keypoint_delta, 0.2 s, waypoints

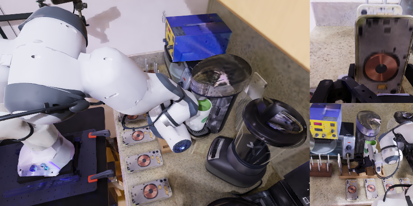R 18 671 627, -22 29 93, 97 0 23, 76. Camera 749, 0 75 66, 100 0 0

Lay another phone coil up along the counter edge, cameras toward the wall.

R501502497538485513460486494
